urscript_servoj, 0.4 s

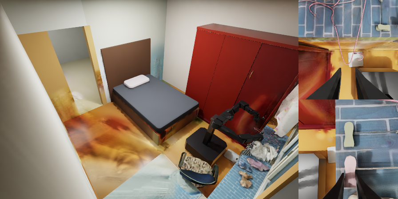R joints -88 -4 90 -53 -88 31 57, 619 194 28, 2 54 -84, 100 -3 0, 20. L joints 130 -84 -114 120 93 36 -75, 486 410 132, 50 1 -87, 1 -100 0, 24. Torso joints 180. Base. Camera 670 -1973 1852, -62 50 -61, 63 78 0
servoj([-1.5418, -0.0761, 1.5656, -0.9210, -1.5358, 0.5448, 0.9894]) # right
rq_move(205) # right
servoj([2.2708, -1.4662, -1.9872, 2.0962, 1.6177, 0.6270, -1.3048]) # left
rq_move(193) # left
set_torso([0.180])
set_base([0.000, 0.000, 0.0000])

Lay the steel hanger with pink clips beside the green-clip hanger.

servoj([-1.5313, -0.0768, 1.5713, -0.9176, -1.5259, 0.5464, 0.9791]) # right
rq_move(255) # right
rq_move(192) # left
set_base([0.000, 0.000, -0.0003])
